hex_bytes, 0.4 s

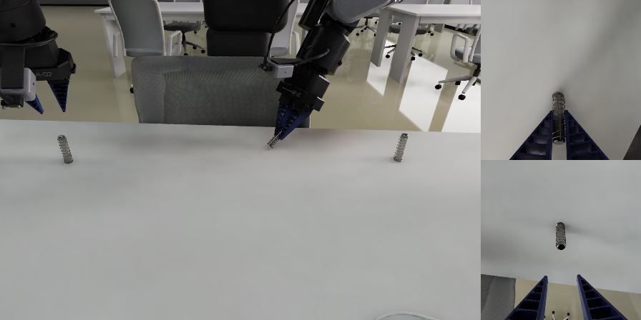R -347 215 553, -8 95 30, -97 0 -24, 36. L 87 303 630, -47 85 -25, -49 -2 87, 15. Camera 332, 0 51 86, 100 0 0

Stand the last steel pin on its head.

800800800800800800A7389A80480C7F645E802FFF
